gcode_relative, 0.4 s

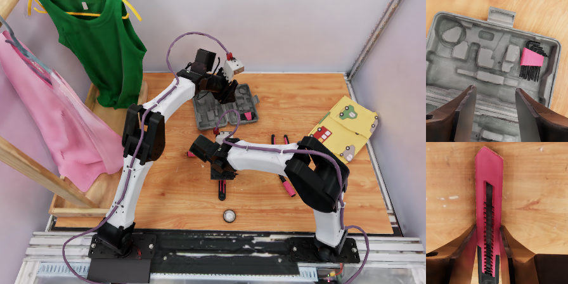R 240 1 19, 40 -2 -92, 1 -100 2, 24. L 536 -33 102, 33 -76 -56, -91 -42 2, 41. Camera -118 11 854, 51 3 -86, 2 -100 -2

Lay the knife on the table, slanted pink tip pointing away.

T1 G91 G1 X0.3 Y0.6 Z-0.2 A0.0 B0.0 C0.0 S0.4
T2 G91 G1 X0.0 Y0.0 Z0.0 A0.0 B0.0 C0.0 S41.3
